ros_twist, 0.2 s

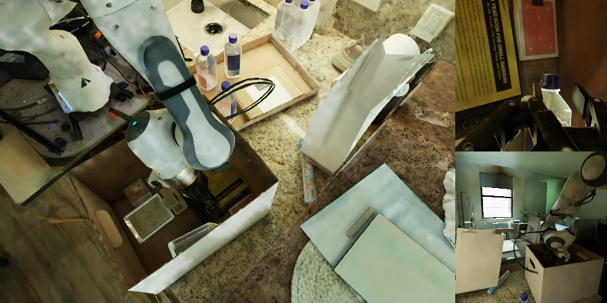R 581 5 106, 48 13 -87, 86 -25 44, 39. Camera 756 -140 883, -31 33 -89, 74 68 -1

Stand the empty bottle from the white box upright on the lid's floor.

twist: {linear: {x: 0.009, y: -0.016, z: -0.022}, angular: {x: -0.03, y: 0.02, z: -0.07}}
gripper: {position: 0.039}
